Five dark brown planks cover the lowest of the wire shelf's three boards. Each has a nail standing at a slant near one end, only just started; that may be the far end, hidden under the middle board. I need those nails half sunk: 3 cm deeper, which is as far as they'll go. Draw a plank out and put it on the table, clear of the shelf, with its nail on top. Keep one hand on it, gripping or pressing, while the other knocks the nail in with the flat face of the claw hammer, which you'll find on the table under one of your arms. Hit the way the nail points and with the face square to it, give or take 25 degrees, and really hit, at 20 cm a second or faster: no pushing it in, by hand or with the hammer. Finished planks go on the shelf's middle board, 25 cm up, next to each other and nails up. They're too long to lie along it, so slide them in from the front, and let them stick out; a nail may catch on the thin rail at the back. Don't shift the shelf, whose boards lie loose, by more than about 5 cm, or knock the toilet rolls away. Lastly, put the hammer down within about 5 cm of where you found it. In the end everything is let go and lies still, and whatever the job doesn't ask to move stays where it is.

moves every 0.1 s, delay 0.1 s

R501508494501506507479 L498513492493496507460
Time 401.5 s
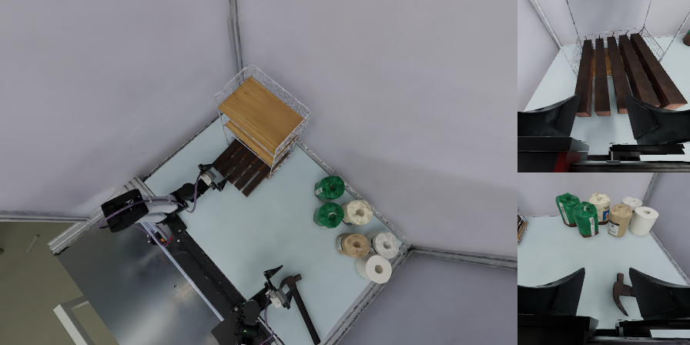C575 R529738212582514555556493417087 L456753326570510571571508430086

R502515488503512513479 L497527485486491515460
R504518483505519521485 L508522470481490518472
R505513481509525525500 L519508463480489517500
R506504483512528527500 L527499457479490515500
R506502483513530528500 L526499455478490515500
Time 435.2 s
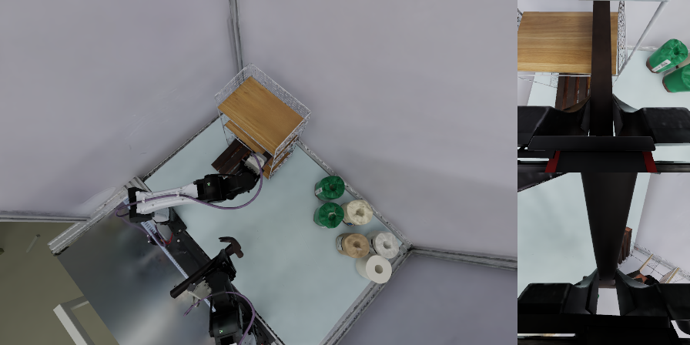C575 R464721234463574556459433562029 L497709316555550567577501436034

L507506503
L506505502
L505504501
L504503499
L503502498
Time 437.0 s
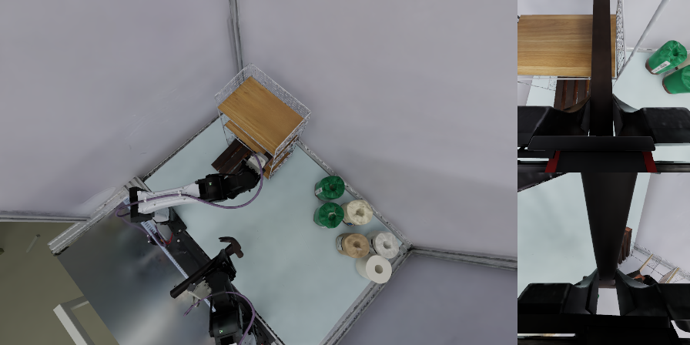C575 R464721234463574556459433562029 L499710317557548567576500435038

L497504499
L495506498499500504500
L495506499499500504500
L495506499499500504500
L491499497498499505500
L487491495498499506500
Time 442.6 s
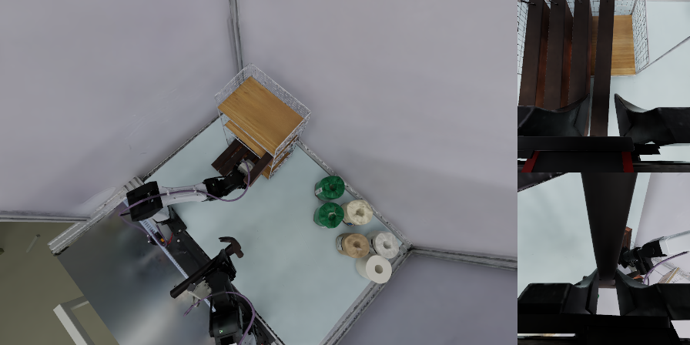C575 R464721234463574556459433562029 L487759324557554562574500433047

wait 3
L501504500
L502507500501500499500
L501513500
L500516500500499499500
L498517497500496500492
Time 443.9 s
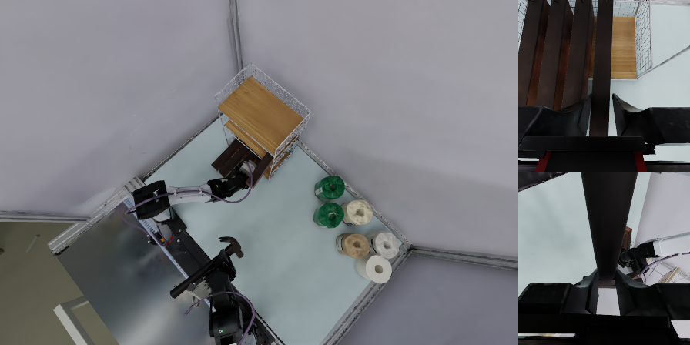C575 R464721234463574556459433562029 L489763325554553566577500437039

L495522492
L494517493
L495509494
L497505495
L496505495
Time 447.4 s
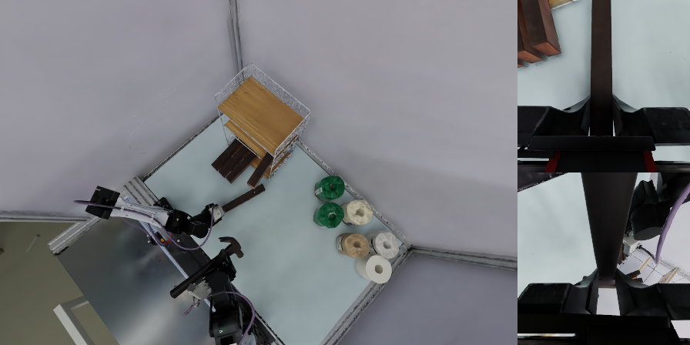C575 R464721234463574556459433562029 L455766278572557540547504412034

L519478479499547489490
L520475477499548487490
L521473476499549485490
L519472476499550484490
L517472476499551484490
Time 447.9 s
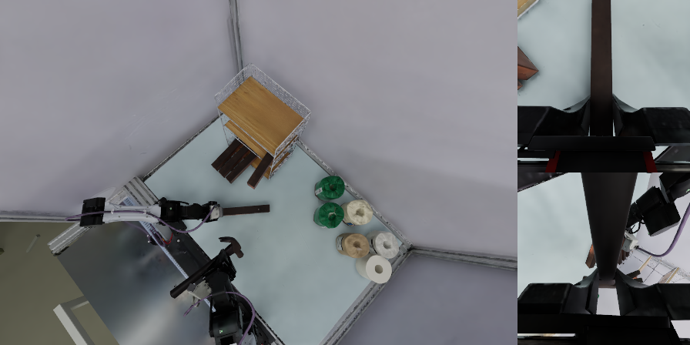C575 R464721234463574556459433562029 L455768277580560503504499400034

L516473477499551484490
L515472477499551484490
L514470477499552485490
L511470478498551485490
L509470479497550485490
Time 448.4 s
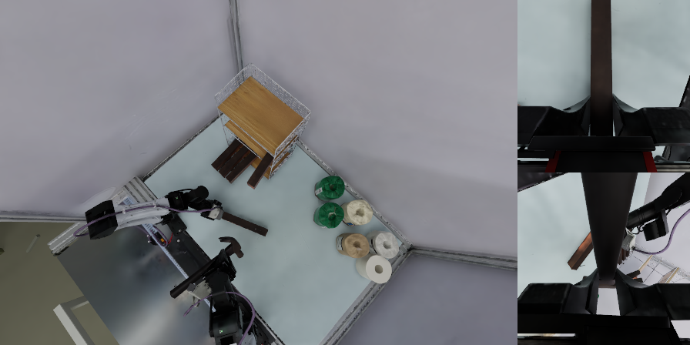C575 R464721234463574556459433562029 L455769274572559463459493409034

L507471480495549485490
L509471481494545486490
L510472483492541487490
L511478486491530488490
L512485488491520489490
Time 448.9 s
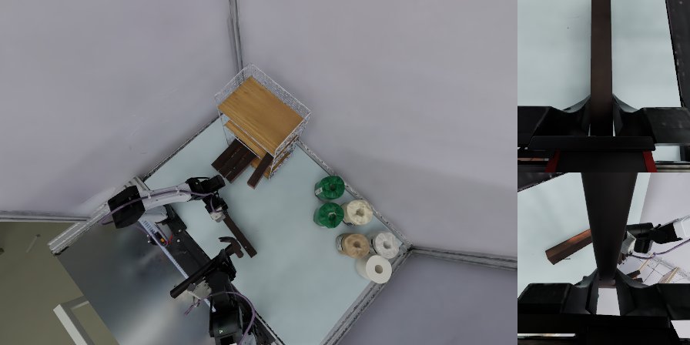C575 R464721234463574556459433562029 L458768273546560435420496440034

L509491488491510491490
L509494489491504492490
R500507502502500500490 L508498490492502494490
R499515505503500500490 L506503490492501495490
R499523504503500500490 L502508488492501498490
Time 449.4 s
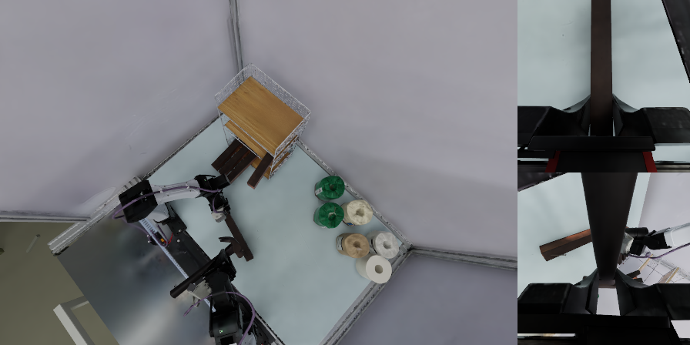C575 R464721235463574557459432561029 L461770273541559430414501449034

R500528503 L498511487492501500490
R501529500500501500490 L497507488493501501490
R501527499500500500490 L496506489493501501490
R501517500 L494506489494501502490
R500508501 L494506490494501503490
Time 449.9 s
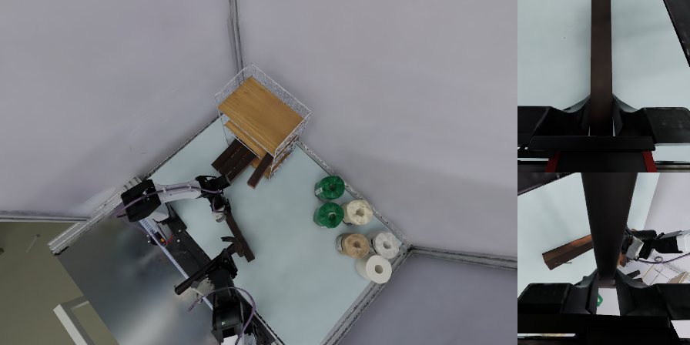C575 R464732234464575556459434563029 L462771272543556429414502449034

R499501502 L493506490495501503490
R499500502 L493506490495501503490
L493507490495501503490
R500502500 L493507490495501503490
R499503499 L493507491495501503490
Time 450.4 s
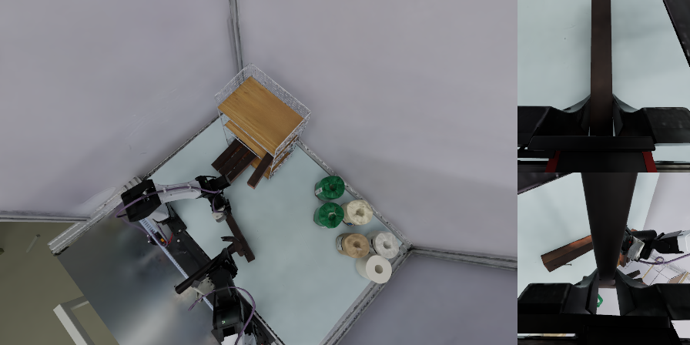C575 R464732235464574557459433562029 L462771272543555429414502449034

R500503499 L493507491495501503490
R500502499 L493506491495501503490
L493506491495501503490
L492507491495501503490
L492507491495501503490
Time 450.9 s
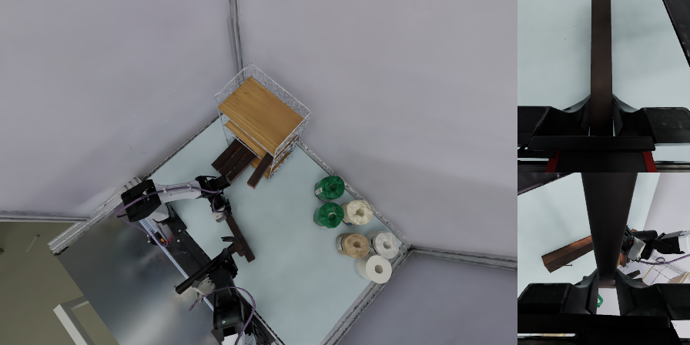C575 R464733234464574557459433562029 L462771272544555429414502449034

R491506516 L494507495497501503490
R482512532 L496507498499500502490
R477515543 L496507498
R475515546 L496507498
R483499534 L496507498
R490483526506502501490 L496507498
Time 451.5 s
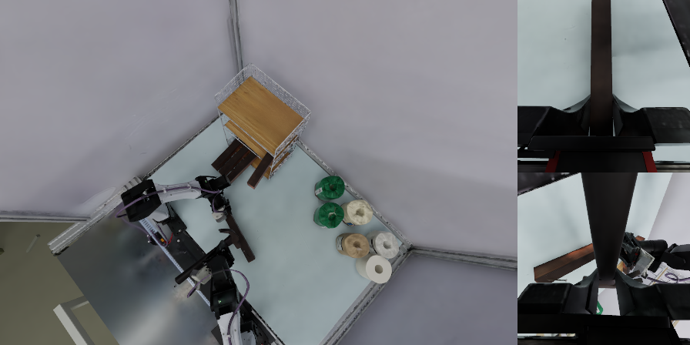C575 R459743242464578551457437565029 L462771272544555429414502449034

R517512488507502502490 L496507498
R542551453506502501490 L496507498
R527534467503502500490 L496507498
R502498499 L496507498
R475461535497501500490 L494507500500500503490
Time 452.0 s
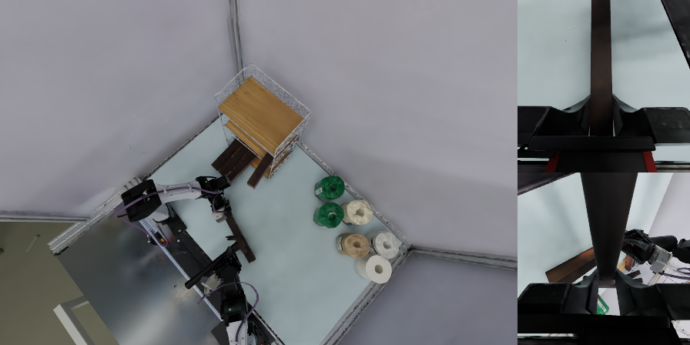C575 R466751235463572559459431560029 L463771271544554428414503450034

R468453544 L493507499500500503490
R479462529 L493507499500500503490
R492479513498502499490 L493507500500500503490
R524535470495503498490 L493507500500500504490
R549580435493503497490 L493507500500500503490
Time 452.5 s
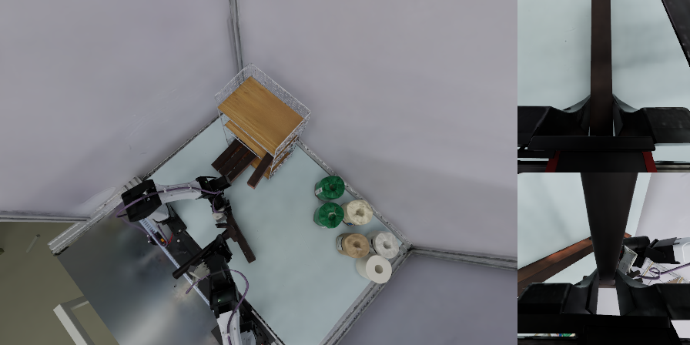C575 R457738247461570560460428557029 L463771271544554428414503450034

R531554456494502498490 L493507499500500503490
R504504495495501498490 L494507500500500503490
R475458536 L493507501500500504490
R468451544 L492507501500499504490
R479461529 L492507501500499504490
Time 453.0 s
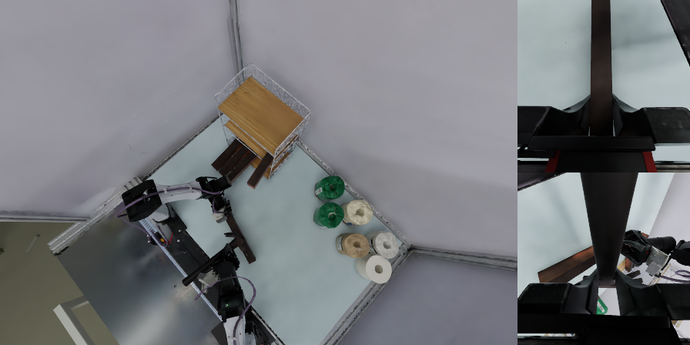C575 R463747240463573557459432561029 L463771271544554428413503450034

R492480513498502499490 L492507501500499504490
R525537469495503498490 L492507501500499504490
R550582434493503497490 L492507501500499504490
R532555455493502498490 L492507501500499504490
R503503495494501498490 L492507501500499504490
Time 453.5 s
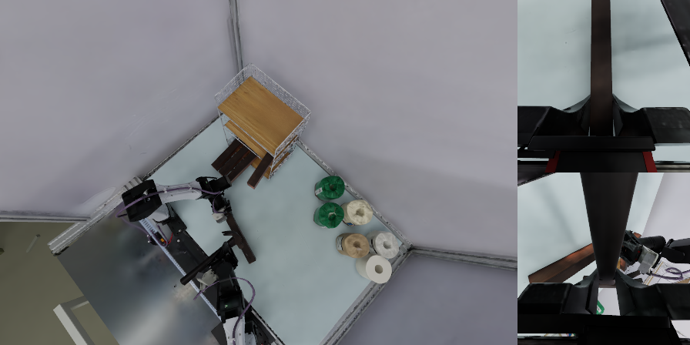C575 R465750236462571559460430559029 L463771271544553428413503450034

R478454528 L492507502501499504490
R479444526 L491506502500499505490
R498451499 L491506502500499505490
R516468474497503499490 L491506502500499505490
R519490468494503498490 L491506502501499505490
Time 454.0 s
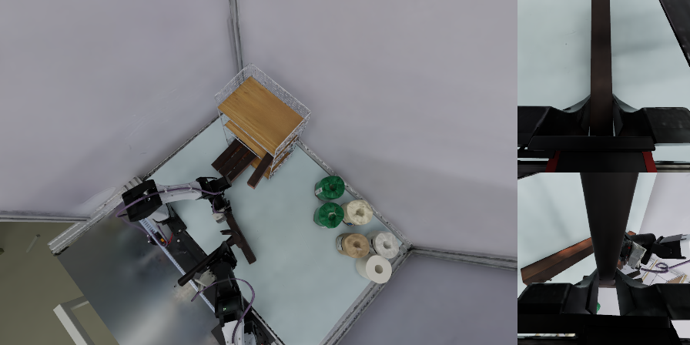C575 R462738240461570560459429557029 L464771270544553427413503450034

R514499475493502498490 L491507502501499505490
R507506488494501498490 L491506502501499505490
R502510494493499498490 L491506502500499505490
R501509496494499498490 L491506502500499505490
R501507498495499499490 L491506502500499505490
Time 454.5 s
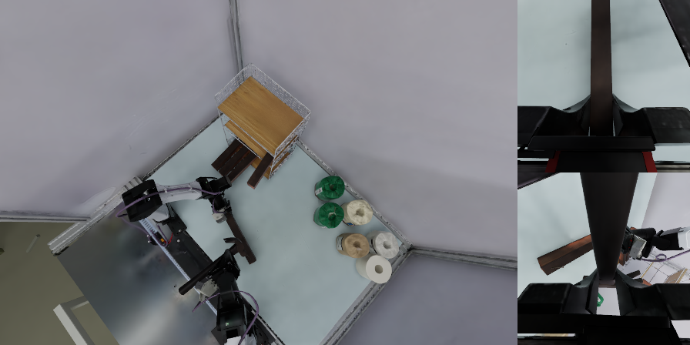C575 R466735233463571559460430559029 L464771270544553427413503450034

R501505499496499499490 L491506502501499505490
L491506502501499505490
R499496501 L491506502501499505490
R498493502 L491506502500499505490
R498492503 L491506502500499505490
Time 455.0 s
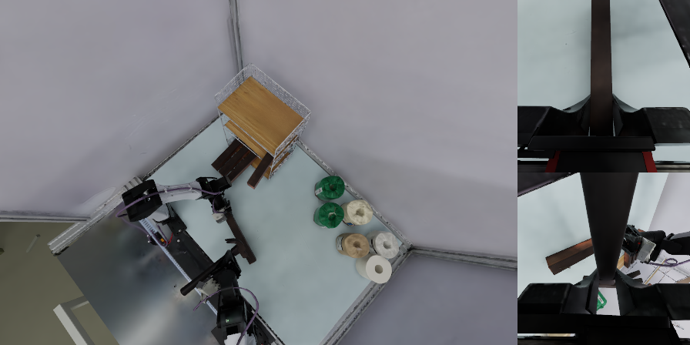C575 R467738232464575555459434563029 L464771270544553427413503450034

R498493503 L491506502500499505490
R499495503 L491506502501499505490
R500498501 L491506502501499505490
R500500501 L491506502500499505490
L491506502500499505490
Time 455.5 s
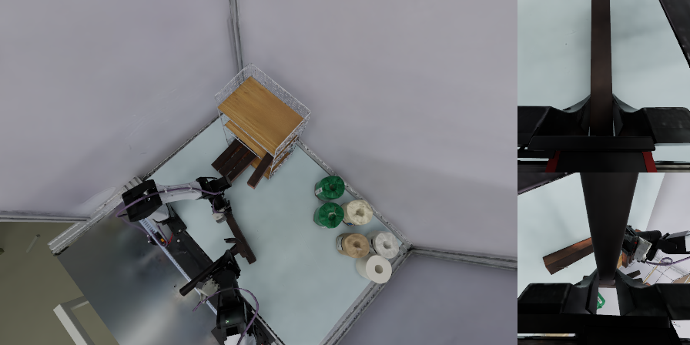C575 R466736233463574556459433562029 L464771270544553427413503450034

R493505513 L491506502500499505490
R485511525 L491506502501499505490
R481514532 L491506502501499505490
R480511534503502501490 L491507502501499505490
R486500524505502501490 L491506502500499505490
R493492516506503501490 L491506502500499505490
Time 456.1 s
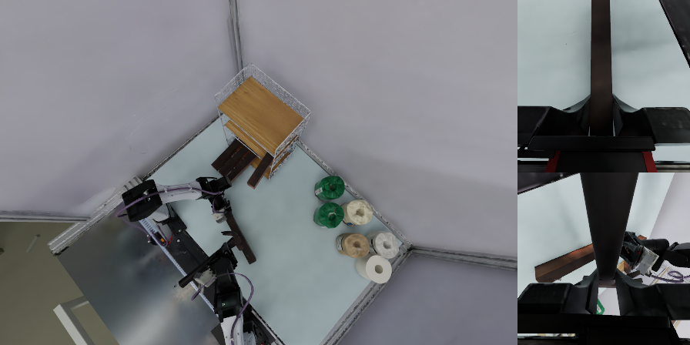C575 R462744240463577551457437564029 L464771270544553427413503450034

R521524479506503501490 L491506502500499505490
R545562445505503501490 L491506502501499505490
R529543460502503500490 L491506502501499505490
R503507492498502498490 L491506502501499505490
R472465531 L491507503501499505490
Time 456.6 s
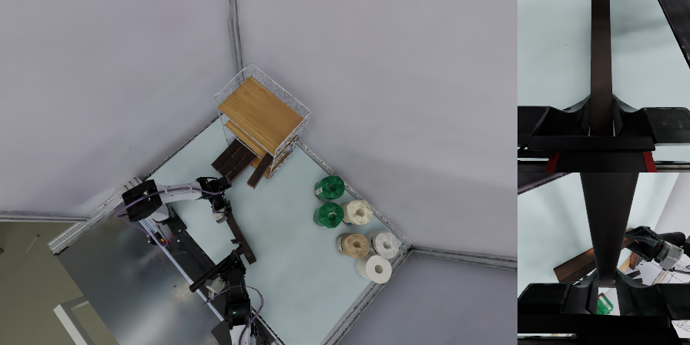C575 R470753232464573558460432561029 L464771270544552427413503450034

R468458537 L491507503501499505490
R483469523501503501490 L491506502500499505490
R497488506498505500490 L491506502500499504490
R528544463495505499490 L492506503501499504490
R551587429494504498490 L492506503501499504490
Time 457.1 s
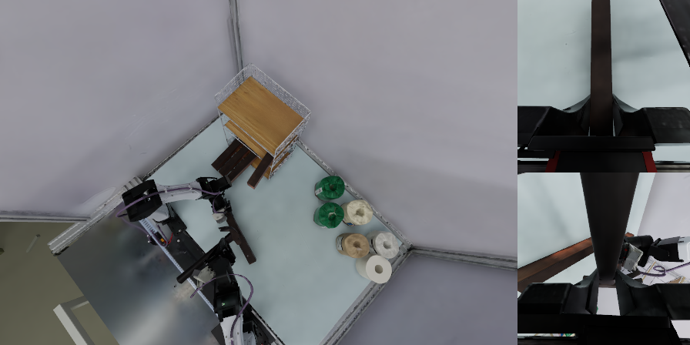C575 R461739244460570559458429557029 L464771270544553427413504450034

R533561450494503498490 L492506503501499504490
R504512488495502498490 L492506503501499504490
R477460522 L492506504501499504490
R477448521 L492506503501499504490
R497451497500503500490 L493506502501499504490
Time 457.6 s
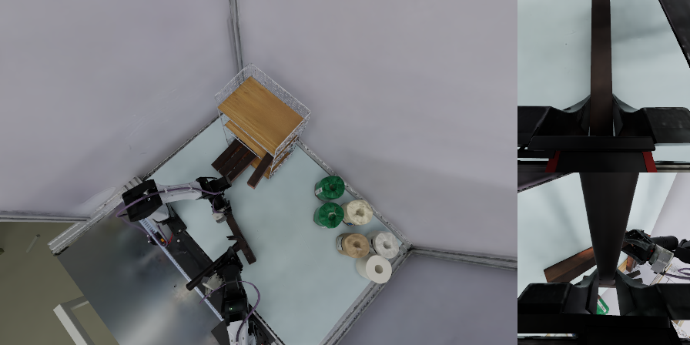C575 R466748236462573556458432560029 L464771270544552427413503450034

R514466476498505499490 L493506502501499504490
R517493468494504498490 L493506502501499504490
R513506471492504498490 L493506502501499504490
R508509484493503498490 L493506502501499504490
R504509491495502499490 L493506502501499504490
